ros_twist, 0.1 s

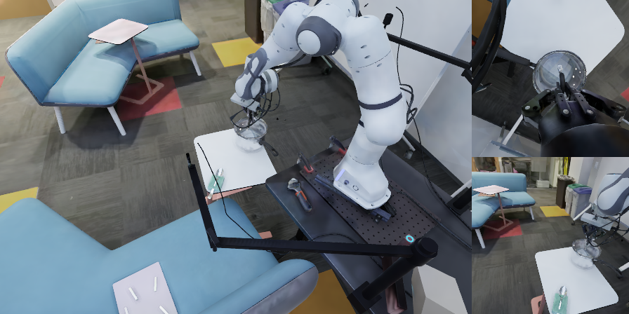R 535 129 162, 0 0 -100, 92 40 0, 13. Camera -330 743 1057, 57 -34 -75, -52 -86 0

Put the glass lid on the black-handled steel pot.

twist: {linear: {x: 0.000, y: 0.000, z: 0.000}, angular: {x: 0.00, y: 0.00, z: 0.00}}
gripper: {position: 0.000}
